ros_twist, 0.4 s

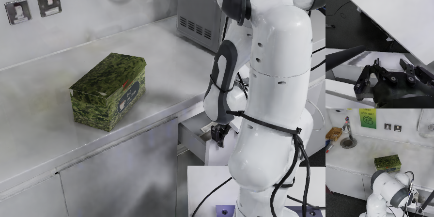R 370 19 -88, 11 -14 -98, -61 77 -18, 75. Camera -651 217 784, 81 2 -59, 3 -100 0

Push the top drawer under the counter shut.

twist: {linear: {x: 0.035, y: 0.026, z: 0.000}, angular: {x: 0.07, y: -0.10, z: 0.01}}
gripper: {position: 0.076}
